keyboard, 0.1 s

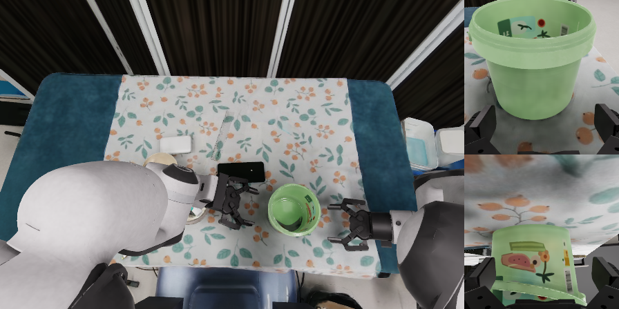R 297 767 81, -88 45 11, -15 -6 -99, 85. L 71 752 124, 89 42 -18, -19 -2 -98, 85. Camera 828, 1 93 36, 100 -1 0

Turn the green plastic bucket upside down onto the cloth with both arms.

-
